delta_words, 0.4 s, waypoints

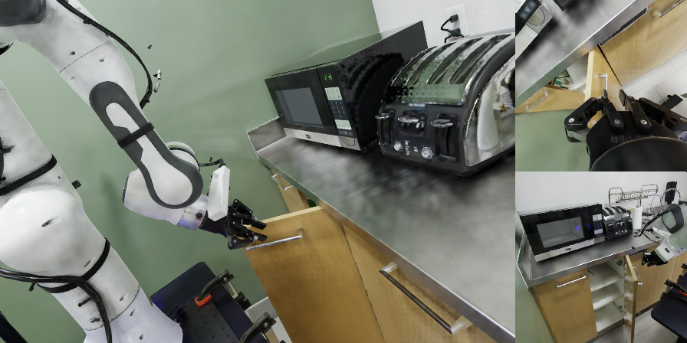R -161 405 676, 61 76 24, -14 40 -91, 32. Camera 384, -14 34 93, 92 39 0

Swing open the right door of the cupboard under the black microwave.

R right 2 up 5 cw 1 tipright 1
